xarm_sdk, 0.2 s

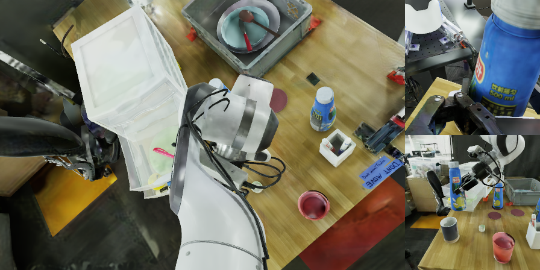R 480 33 252, -79 36 -49, 42 91 0, 66. Camera 467 -203 979, 26 35 -90, 11 -94 -33
arm.set_servo_cartesian([480.5, 33.4, 251.6, 179.8, -60.6, 155.5])
arm.set_gripper_position(675)

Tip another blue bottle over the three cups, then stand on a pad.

arm.set_servo_cartesian([479.3, 34.0, 250.9, 180.1, -60.6, 155.1])
arm.set_gripper_position(268)
